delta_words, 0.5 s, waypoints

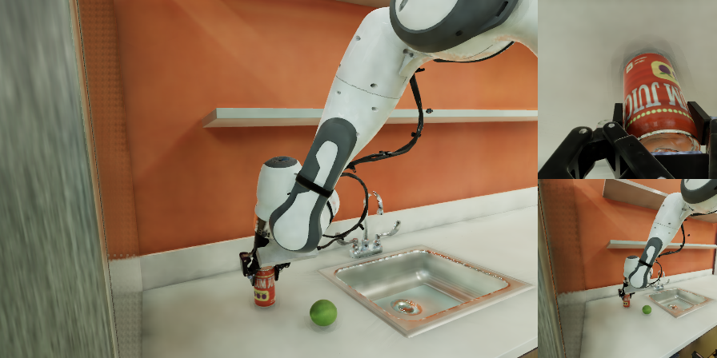R -27 367 734, -14 93 34, -93 0 -37, 57. Camera 434, -1 14 99, 100 4 0

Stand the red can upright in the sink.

R right 50 up 80 tipaway 0 close 40
